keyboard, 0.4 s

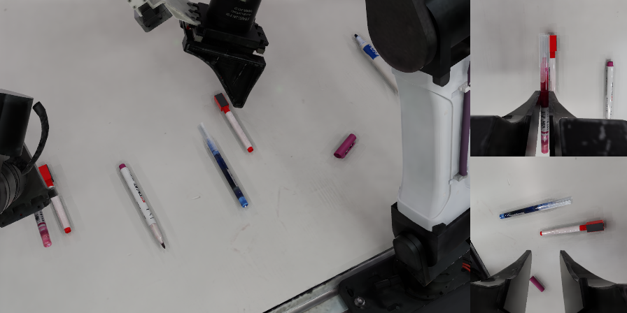R -1 609 470, -31 87 -39, -15 35 92, 33. L -245 623 323, -17 78 60, 90 -12 42, 9. Camera 703, 0 86 52, 100 0 0

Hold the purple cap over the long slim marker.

R> d44 f10 s5 i7 q9 l1 L> a4 f15 s2 k2 e2 j2 x9
